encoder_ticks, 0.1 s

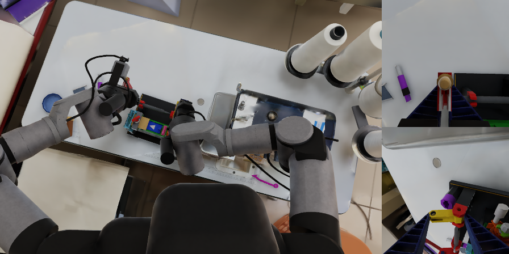R joints -71 -23 86 -98 -24 76 120, 394 40 97, 53 4 -85, -82 29 -50, 59. L joints -57 64 -74 -101 43 43 36, 466 203 109, 51 -17 -84, -32 -95 0, 12. Camera 145 -1 1159, 18 0 -98, 0 -100 0
1245,1790,3028,935,1772,2910,3412,59,1396,2779,1205,900,2532,2540,2461,12

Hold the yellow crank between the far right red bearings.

1246,1792,3030,938,1770,2911,3411,19,1397,2775,1206,894,2525,2545,2455,0
